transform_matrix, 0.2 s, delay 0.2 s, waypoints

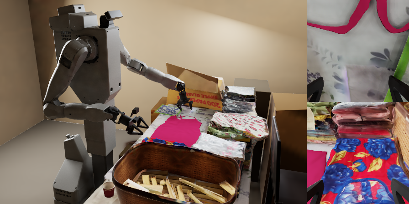R 442 -232 230, 93 4 -36, 3 -100 -1, 89. L 463 651 37, 26 2 -97, -97 2 -26, 88. Camera 1041 -1637 961, -34 88 -34, 93 36 0
right matrix: 0.361 0.033 0.932 0.442 0.000 -0.999 0.036 -0.232 0.933 -0.013 -0.361 0.230; gripper: 0.089
left matrix: -0.017 -0.967 0.256 0.463 -1.000 0.021 0.015 0.651 -0.020 -0.255 -0.967 0.037; gripper: 0.088

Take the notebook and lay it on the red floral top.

left matrix: -0.007 -0.970 0.245 0.475 -1.000 0.013 0.021 0.650 -0.023 -0.244 -0.969 0.084; gripper: 0.089
